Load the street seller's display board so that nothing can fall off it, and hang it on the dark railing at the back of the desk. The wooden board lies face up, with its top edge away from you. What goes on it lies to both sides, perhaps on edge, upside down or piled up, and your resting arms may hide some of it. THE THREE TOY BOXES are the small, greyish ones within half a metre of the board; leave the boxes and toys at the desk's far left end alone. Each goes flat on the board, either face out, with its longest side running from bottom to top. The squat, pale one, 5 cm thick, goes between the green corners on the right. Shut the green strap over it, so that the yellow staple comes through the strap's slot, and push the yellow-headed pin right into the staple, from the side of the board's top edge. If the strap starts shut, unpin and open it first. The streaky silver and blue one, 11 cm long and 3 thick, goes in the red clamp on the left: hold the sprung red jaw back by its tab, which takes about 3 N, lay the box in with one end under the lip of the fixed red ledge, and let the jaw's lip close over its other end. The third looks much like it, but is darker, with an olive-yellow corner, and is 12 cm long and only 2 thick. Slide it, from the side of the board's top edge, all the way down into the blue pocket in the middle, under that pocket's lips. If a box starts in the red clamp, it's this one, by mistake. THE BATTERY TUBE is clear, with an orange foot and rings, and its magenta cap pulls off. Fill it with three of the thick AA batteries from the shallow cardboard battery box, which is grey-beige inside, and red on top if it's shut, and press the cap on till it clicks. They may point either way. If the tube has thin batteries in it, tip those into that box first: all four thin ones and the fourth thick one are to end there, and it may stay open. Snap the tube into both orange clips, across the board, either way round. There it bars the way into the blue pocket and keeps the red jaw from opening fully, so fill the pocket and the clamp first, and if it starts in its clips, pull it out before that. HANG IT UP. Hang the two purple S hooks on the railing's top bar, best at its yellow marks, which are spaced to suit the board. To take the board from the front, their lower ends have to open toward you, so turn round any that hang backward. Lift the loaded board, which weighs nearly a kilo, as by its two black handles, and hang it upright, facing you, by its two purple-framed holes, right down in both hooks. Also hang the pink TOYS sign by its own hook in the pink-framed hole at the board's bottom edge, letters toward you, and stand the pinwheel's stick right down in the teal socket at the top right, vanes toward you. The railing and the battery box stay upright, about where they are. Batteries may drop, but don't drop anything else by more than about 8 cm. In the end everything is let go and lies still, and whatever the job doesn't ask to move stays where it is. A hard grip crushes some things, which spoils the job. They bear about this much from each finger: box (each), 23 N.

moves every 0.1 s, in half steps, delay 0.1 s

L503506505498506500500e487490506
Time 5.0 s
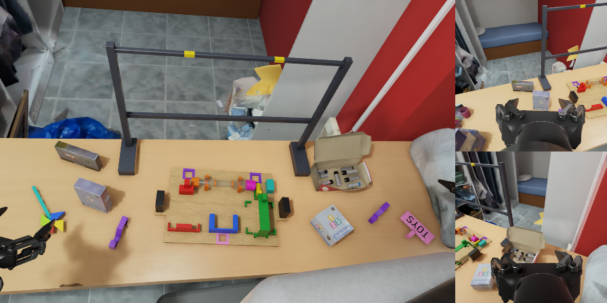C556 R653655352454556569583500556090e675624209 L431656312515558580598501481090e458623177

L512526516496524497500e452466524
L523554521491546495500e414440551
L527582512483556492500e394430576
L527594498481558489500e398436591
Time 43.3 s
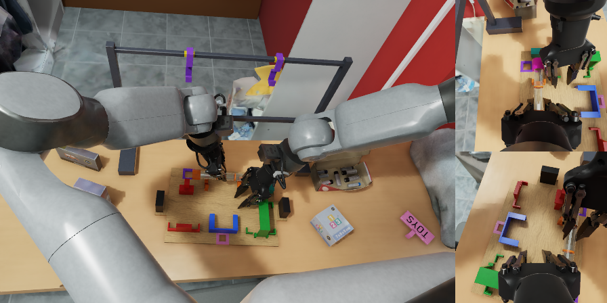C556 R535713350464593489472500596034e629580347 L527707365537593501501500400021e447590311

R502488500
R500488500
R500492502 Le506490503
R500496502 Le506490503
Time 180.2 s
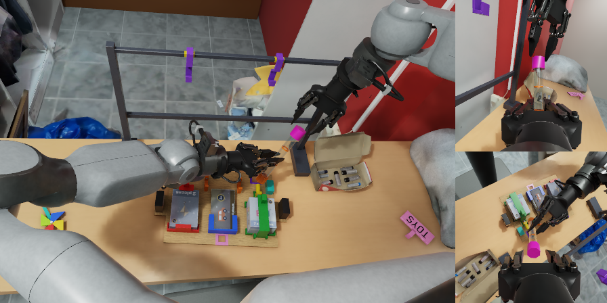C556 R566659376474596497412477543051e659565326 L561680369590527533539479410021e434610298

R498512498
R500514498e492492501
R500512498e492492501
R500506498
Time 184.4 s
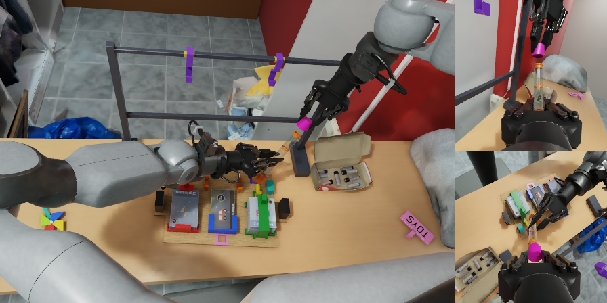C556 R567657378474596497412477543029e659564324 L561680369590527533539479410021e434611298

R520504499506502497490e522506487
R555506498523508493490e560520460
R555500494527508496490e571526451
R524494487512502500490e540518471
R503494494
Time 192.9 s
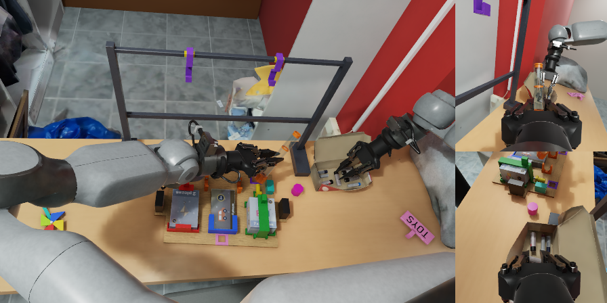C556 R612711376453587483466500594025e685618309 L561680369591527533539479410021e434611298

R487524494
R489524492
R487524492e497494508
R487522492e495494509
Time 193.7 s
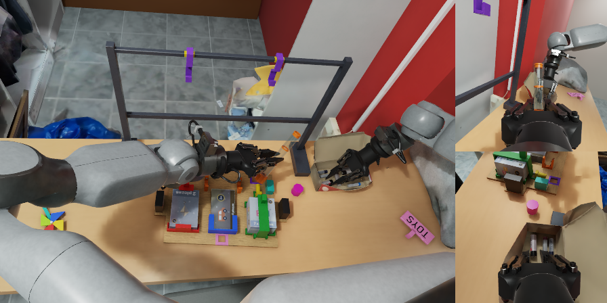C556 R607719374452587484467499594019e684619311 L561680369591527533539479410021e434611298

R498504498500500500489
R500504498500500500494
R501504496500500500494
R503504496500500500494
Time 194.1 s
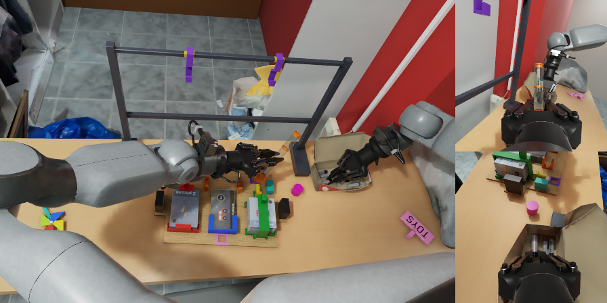C556 R606719374452586484467499594014e684619311 L561680369591527533539479410021e434611298

R508494499
R512484502
R515474506
R512468512
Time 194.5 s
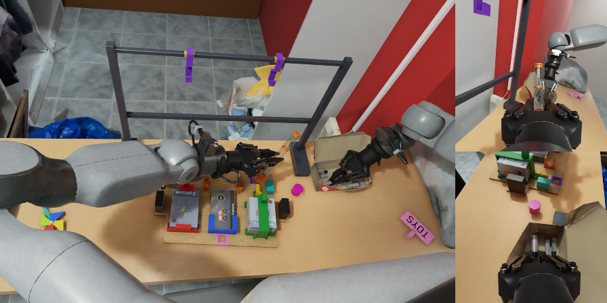C556 R608718373453587483467500594014e684618310 L561680369591527533539479410021e434611298

R512466514
R510468514
R510468514
R512468514
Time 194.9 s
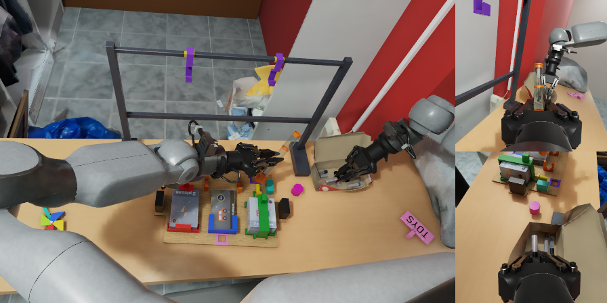C556 R611713374453587483467500594014e685617309 L561680369591527533539479410021e434611298

R512468514
R512468514
R507476511e502484502
R503486510e499486504
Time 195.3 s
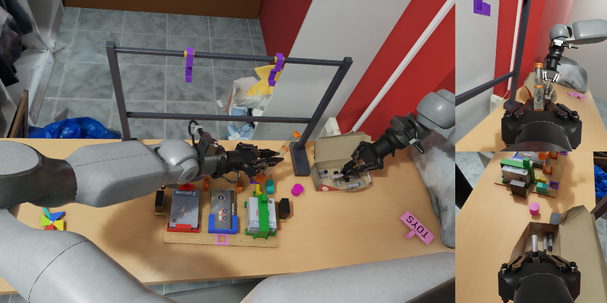C556 R613708375452586483467500594014e686615308 L561680369591527533539479410021e434611298

R501494508
R499494508
R499494506
R497494506
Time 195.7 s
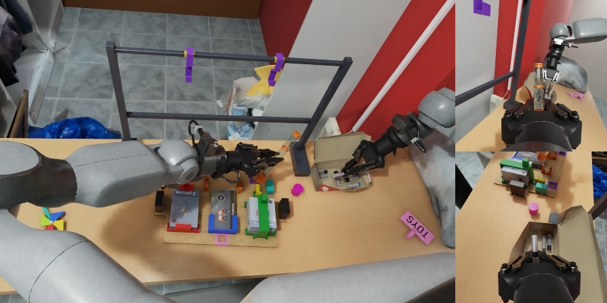C556 R614708376453587484467500594014e686614308 L561680369591527533539479410021e434611298

R497496504
hold
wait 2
R490492501502494498490e497498506
R465474503512482489490e492492515
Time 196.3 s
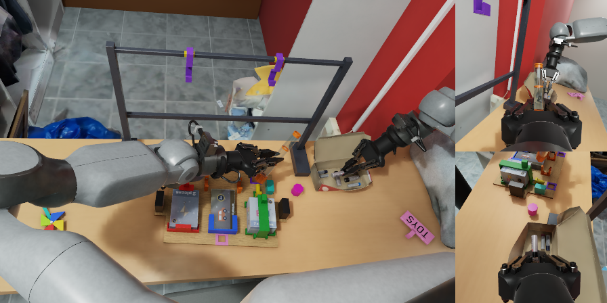C556 R613707376453587484466499594014e686613310 L561680369591527533539479410021e434611298

R434450507525464481490e484480530
R407420513540450475490e478468539
R400396522553444471490e474456543
R397374526563444470490e472448541
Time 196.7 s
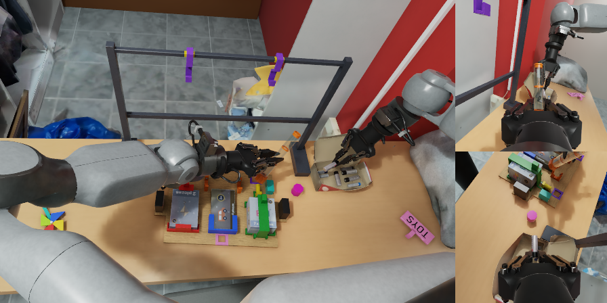C556 R599693380474596498439485578014e682608315 L561680369591527533539479410021e434611298

R404366525567448471490e473442537
R415370516562454474490e474442529
R432392509551466481490e479450521
R455430502534478491490e486468510
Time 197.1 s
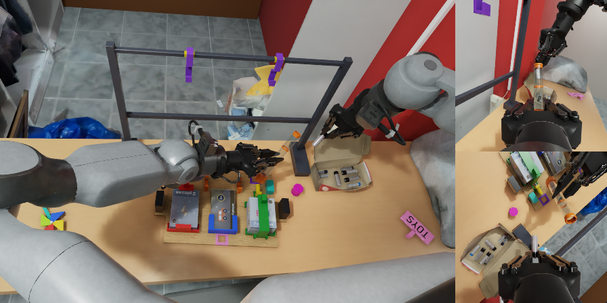C556 R585671384486594531417472549014e678599320 L561680369591527533539479410021e434611298

R480474497513490496490e495486503
R496496497
hold
hold
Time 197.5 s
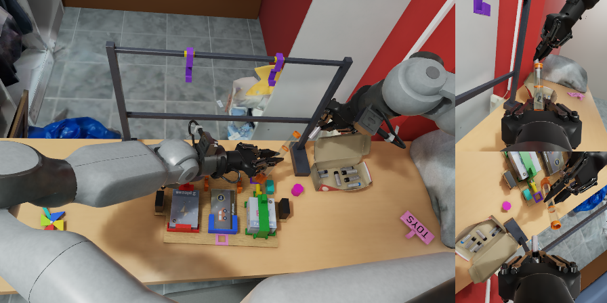C556 R581665384487591539413470540014e676594322 L561680369591527533539479410021e434611298

hold
R478480499515494496490e491490509
R435434491541484494490e472468524
R416420476545478494490e468462526
R447456476523484497490e480478515
R485490490504496499490
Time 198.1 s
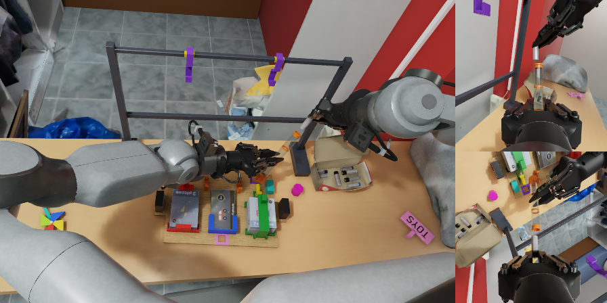C556 R571654382485581557410466525014e673591325 L561680369591527533539479410021e434611298

hold
hold
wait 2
R497504495500498498490
R497508492499496494490
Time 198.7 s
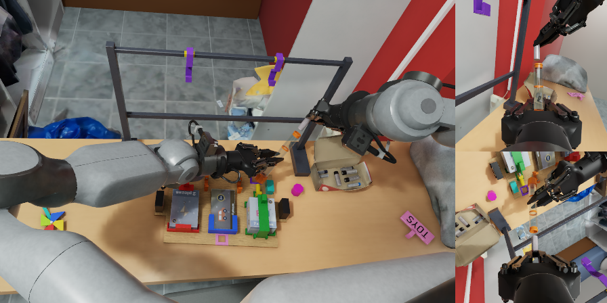C556 R570654382485580558409466524014e672590326 L561680369591527533539479410021e434611298

R497508494499498494490
R498504498e494484501
R496506497e496480497
R496510497
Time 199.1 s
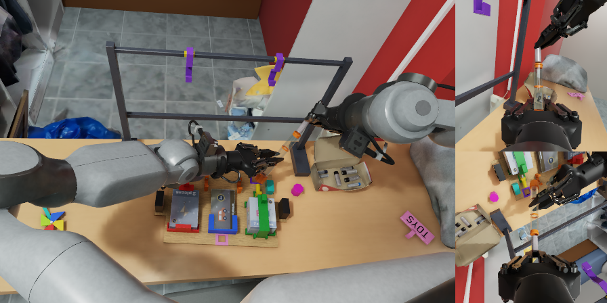C556 R569655381487581557408468524014e670588327 L561680369591527533539479410021e434611298

R495512493
R495512493
R495514493e494476497
R495516493e495472495
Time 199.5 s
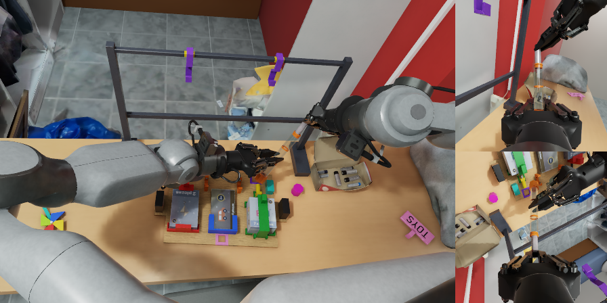C556 R568656380487581558408468524014e669587327 L560680370590527533539479410021e434611298

R499508496 L502496498
R497508495 L502498498
R497510495
R497510495e494484499
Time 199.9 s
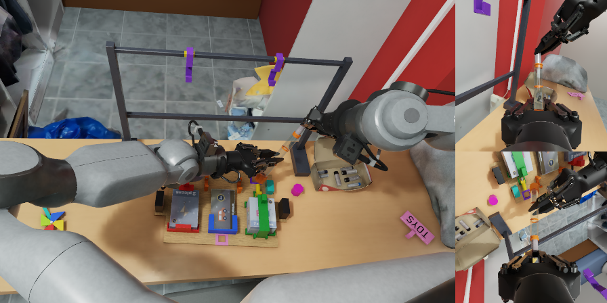C556 R568658379487581558408468524014e668583327 L560680369590527533539479410021e434611298

R495512495e494480497
R498506498
R498506498
R497508495
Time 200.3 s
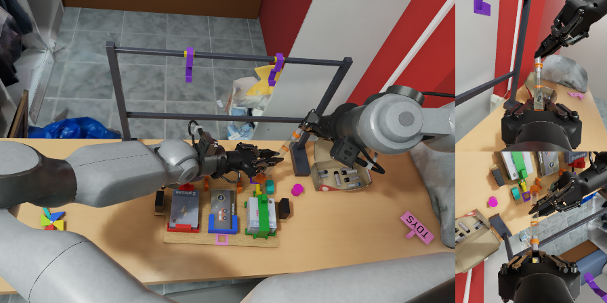C556 R567660378487581557408468524014e667581328 L561680369590527533539479410021e434611298

R497510495
R495512495
R497510495e494486499
R498508498e496486497
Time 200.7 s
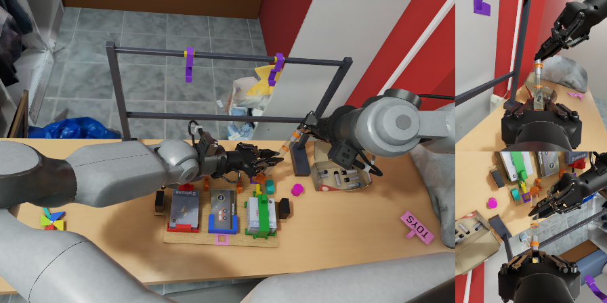C556 R566661378487581557408468524014e666581328 L561680369590527533539479410021e434611298

hold
hold
hold
R500500500500500500514
R500500500500500500512
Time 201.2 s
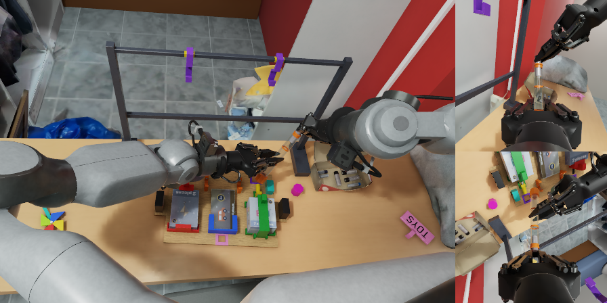C556 R566661378487581557408469523014e665579328 L561680369591527533539479410021e434611298

R500500500500500500509
hold
hold
hold
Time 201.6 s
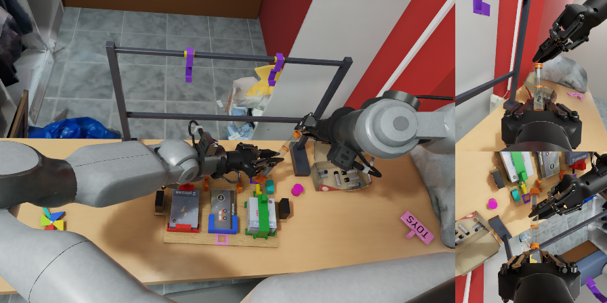C556 R566661378487581557408469523024e665579328 L561680369591527533539479410021e434611298

hold
R501492494
R502484488
R502478486
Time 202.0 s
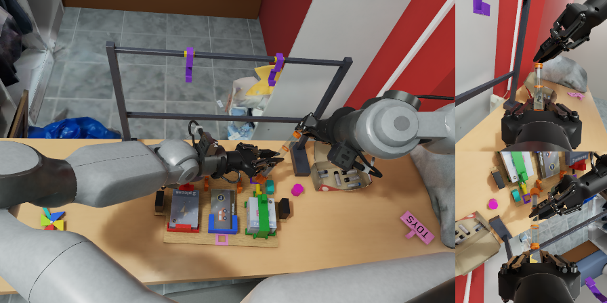C556 R566660376487581557408469523024e666579327 L561680369591527533539479410021e434611298

R504478486
R504478486
R504478486e506478483
R501484492e504480486
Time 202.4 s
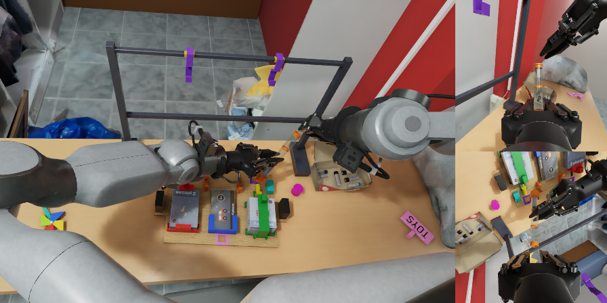C556 R567657374487581557408469524024e667577326 L561680369591527533539479410021e434611298

R502492498
hold
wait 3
R535522513483518508500e524526489
R599566530453552522500e561570468
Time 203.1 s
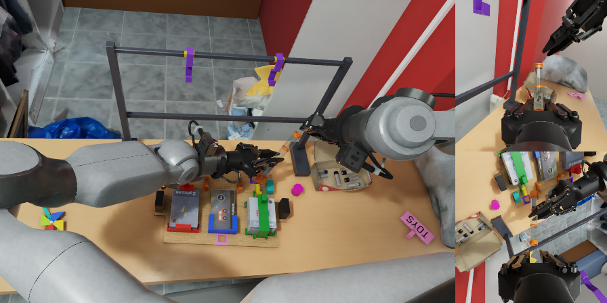C556 R569657373488583554409468528024e669578323 L561680369591527533539479410021e434611298

R616574534448562525500e568582459
R570542522474536515500e540548473
R519512507493510505500
hold
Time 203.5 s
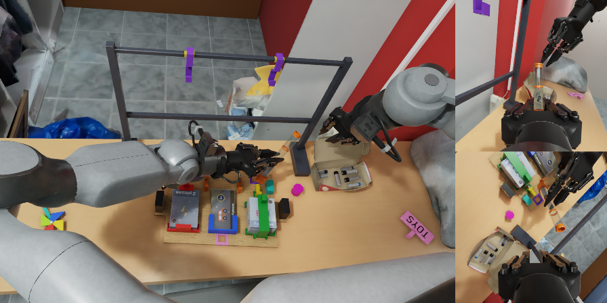C556 R583666378490592537425469558024e677587319 L561680369591527533539479410021e434611298

hold
hold
R515518508493506505500e509514493
R554562520478520515500e532548472
R615618528460538527500e557582441
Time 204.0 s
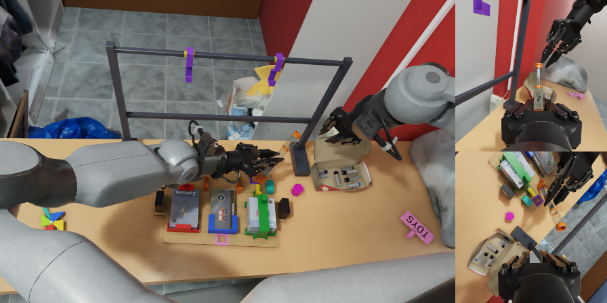C556 R587671379487594531429469563024e681591314 L561680369591527533539479410021e434611298

R675660520451554536500e570594407
R718674500453564534500e568580386
R721652478464562525500e552556388
R663600472478544515500e531528420
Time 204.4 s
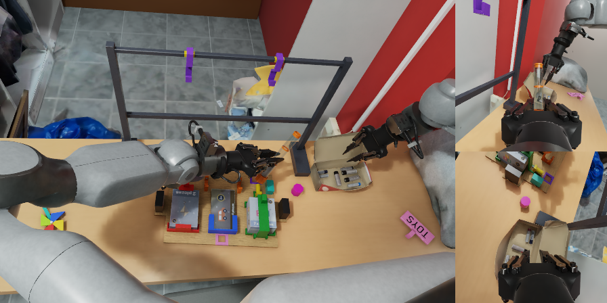C556 R617698382473596511459478589024e690604302 L561680369591527533539479410021e434611298

R577544483491520505500e513510463
R519512495
hold
hold
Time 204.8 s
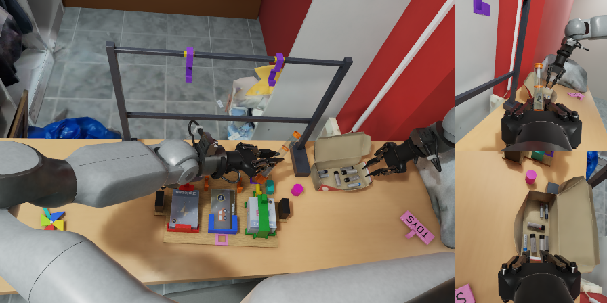C556 R632707379470595509473483595024e693607293 L561680369591527533539479410021e434611298

hold
R498510500
R494520501
R492526499
R492528499
R492528499
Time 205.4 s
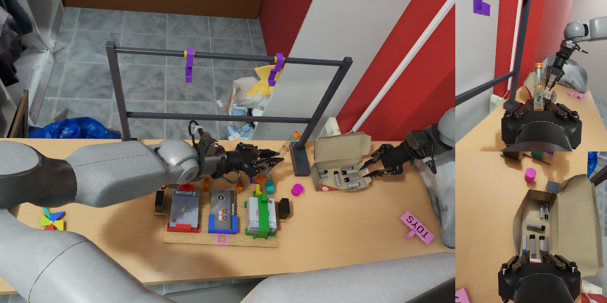C556 R631710380470595510473482595024e693607294 L561680369591527533539479410021e434611298

R492528499
R490526499
R490526499
R492528499
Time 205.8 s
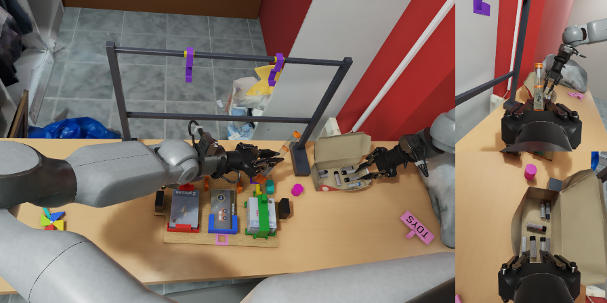C556 R629715380470595510473482595024e692607297 L561680369591527533539479410021e434611298

R492528499
R494518499498500500483
R496508497498500500483
R498502498498500500489
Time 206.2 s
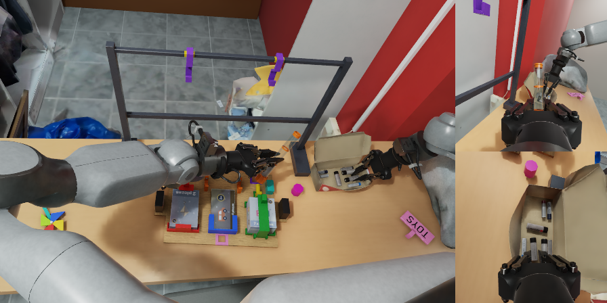C556 R628718380470595509473482595016e691608299 L561680369591527533539479410021e434611298

R500502498498500500494
R500502498500500500494
R500502498500500500494
R505490497
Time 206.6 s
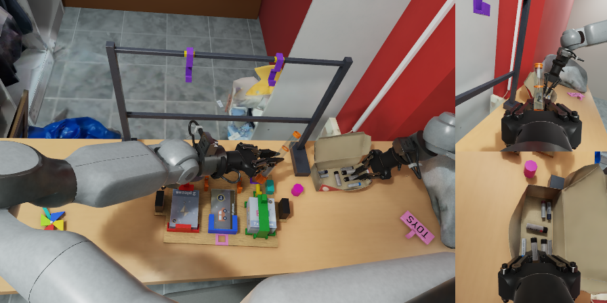C556 R628719380470595509473482595014e691608299 L561680369591527533539479410021e434611298

R509480495
R506480503
R505474507
R506470503
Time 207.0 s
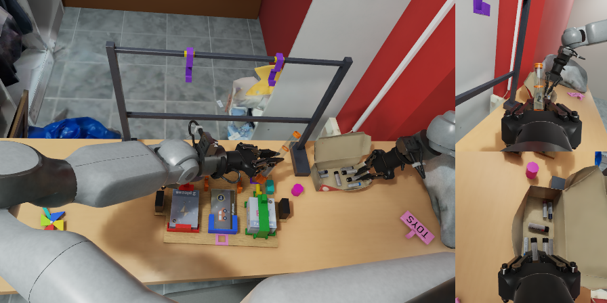C556 R630716379470595508473484595014e692607297 L561680369591527533539479410021e434611298

R505476507
R505476505
R508470501
R505474505
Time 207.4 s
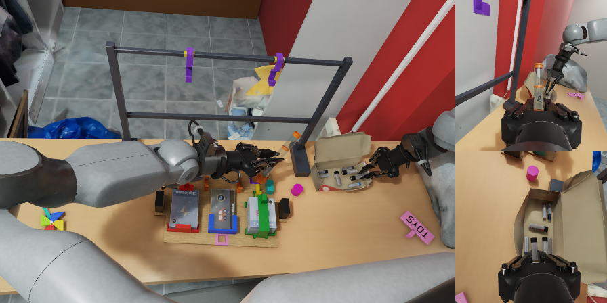C556 R631712378470595508473484595014e693607295 L561680369591527533539479410021e434611298

R505476507
R508472503
R505476505
R503486506
